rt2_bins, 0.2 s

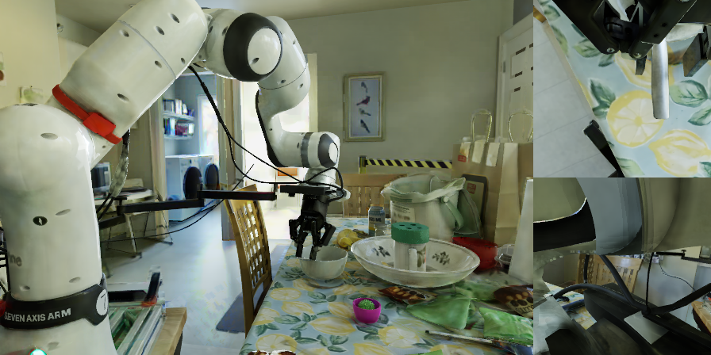R 427 382 85, -27 -30 -91, 74 -67 0, 36. Camera 269 -479 375, 7 99 -9, 100 -7 -3

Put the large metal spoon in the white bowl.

0 133 133 148 128 128 128 145
